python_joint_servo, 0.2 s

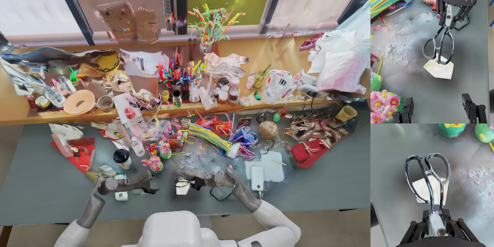R joints 16 51 -36 -123 13 56 47, 322 -78 161, 17 54 -83, 95 -32 -1, 21. L joints 3 57 9 -124 -22 37 -57, 317 115 212, 17 -73 -67, -97 -23 0, 72. Camera 73 -28 1323, 46 -2 -89, -5 -100 0
right.servo_j([0.272, 0.882, -0.629, -2.140, 0.229, 0.983, 0.813])
right.gripper.move(0.021)
left.servo_j([0.061, 0.999, 0.157, -2.170, -0.386, 0.643, -0.997])
left.gripper.move(0.072)

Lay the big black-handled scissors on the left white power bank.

right.servo_j([0.507, 0.794, -0.805, -2.052, 0.157, 0.933, 0.961])
right.gripper.move(0.000)
left.servo_j([-0.114, 0.952, 0.308, -2.133, -0.336, 0.672, -1.047])
